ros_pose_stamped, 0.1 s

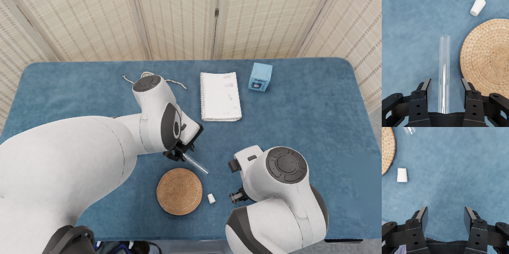R 340 -144 124, 0 0 -100, 44 -90 0, 46. L 471 45 80, -19 -27 -94, -83 56 1, 36. Camera 218 8 871, 40 3 -92, 6 -100 -1
right_pose: {position: {x: 0.3399, y: -0.1437, z: 0.1236}, orientation: {x: -0.975, y: -0.224, z: -0.001, w: 0.001}}
right_gripper: {position: 0.0462}
left_pose: {position: {x: 0.4710, y: 0.0450, z: 0.0796}, orientation: {x: 0.465, y: -0.869, z: 0.073, w: 0.150}}
left_gripper: {position: 0.0363}

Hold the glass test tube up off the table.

right_pose: {position: {x: 0.3413, y: -0.1439, z: 0.1143}, orientation: {x: -0.967, y: -0.255, z: 0.002, w: -0.003}}
left_pose: {position: {x: 0.4754, y: 0.0411, z: 0.0741}, orientation: {x: 0.461, y: -0.870, z: 0.083, w: 0.155}}
